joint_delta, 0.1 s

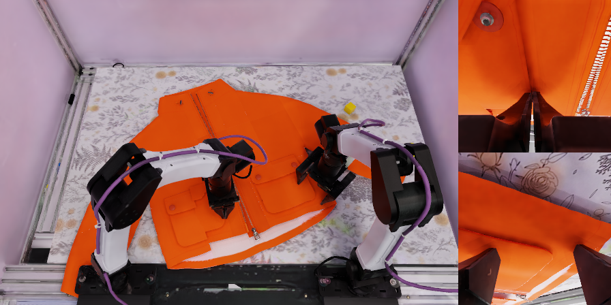R joints 11 100 56 -46 -3 55, 252 -219 22, -1 4 -100, -69 -72 -2, 81. L joints -50 112 72 -53 1 -62, 181 36 28, -3 0 -100, 21 -98 -1, 0. Camera -173 0 971, 50 2 -86, 1 -100 -2

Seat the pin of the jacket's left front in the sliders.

R500517488526515511499 L502500502506489500500
